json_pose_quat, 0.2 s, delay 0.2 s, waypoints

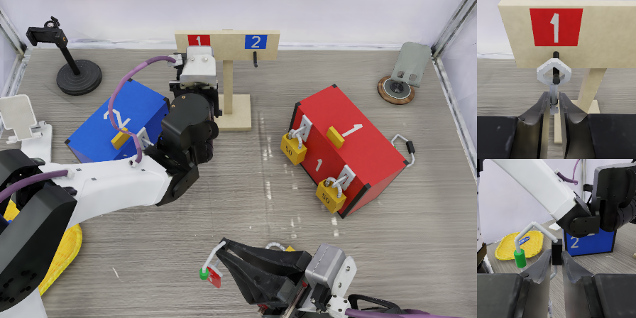R 122 -1 258, 59 76 27, 80 -59 -10, 10. L 476 59 189, 100 1 -1, 1 -100 -1, 10. Camera 5 0 720, 48 -2 -88, -1 -100 2
{"right": {"position": [0.122, -0.001, 0.258], "rotation": [0.385, -0.557, -0.237, -0.697], "gripper": 0.010}, "left": {"position": [0.476, 0.059, 0.189], "rotation": [0.007, -0.710, -0.002, -0.704], "gripper": 0.010}}

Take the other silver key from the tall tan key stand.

{"right": {"position": [0.122, 0.000, 0.258], "rotation": [0.389, -0.555, -0.238, -0.696], "gripper": 0.000}, "left": {"position": [0.459, 0.059, 0.199], "rotation": [0.003, -0.705, -0.007, -0.709], "gripper": 0.000}}
